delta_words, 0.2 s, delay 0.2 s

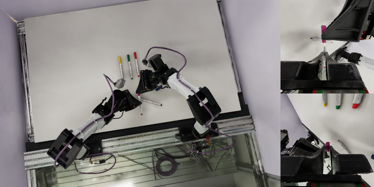R -4 1321 247, -73 67 -12, 67 74 9, 13. L -8 1318 185, 64 63 43, 66 -74 11, 9. Camera 1390, 0 99 17, 100 0 0

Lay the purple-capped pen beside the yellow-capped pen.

R right 6 down 2 near 30 tipnear 7 ccw 3 tipright 1 close 13 L left 4 up 13 away 25 tipaway 4 ccw 4 close 9
